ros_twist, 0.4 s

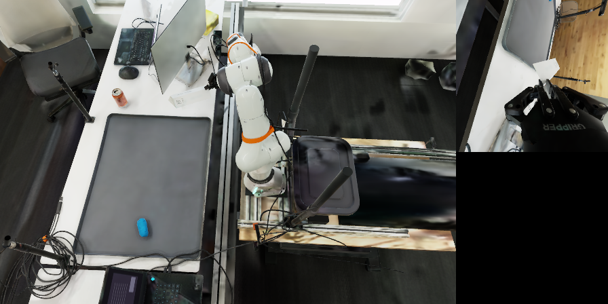R -296 478 165, -77 -45 -46, -41 -21 89, 16. Camera -118 -581 1463, -3 46 -89, 100 6 0

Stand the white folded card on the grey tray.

twist: {linear: {x: -0.034, y: -0.094, z: 0.016}, angular: {x: 0.00, y: 0.01, z: 0.24}}
gripper: {position: 0.000}
